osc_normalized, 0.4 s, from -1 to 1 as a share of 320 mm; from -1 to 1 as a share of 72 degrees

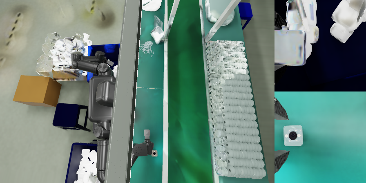R 297 -352 474, 0 0 -100, 100 -3 0, 61. L -150 533 235, -18 -1 -98, -37 -93 8, 64. Camera 221 -245 1792, 2 28 -96, 100 -6 0

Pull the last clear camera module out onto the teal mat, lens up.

[0.000, 0.000, 0.000, 0.000, 0.000, 0.000, -0.31, -0.013, -0.038, -0.196, 0.054, 0.129, -0.008, 0.52]
